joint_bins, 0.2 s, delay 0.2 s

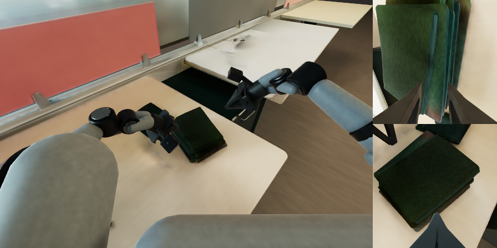R joints -24 45 -19 -120 11 44 -65, 539 -79 166, 15 69 -71, 98 -22 0, 0. L joints -5 61 -13 -127 -36 -31 -52, 477 114 93, 30 -54 -78, -39 68 -62, 29. Torso joints 559. Base. Camera 65 62 546, 71 2 -70, 1 -100 -2

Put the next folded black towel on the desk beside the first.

127 114 119 143 118 122 132 0 125 116 121 134 121 130 124 84 128 128 128 128
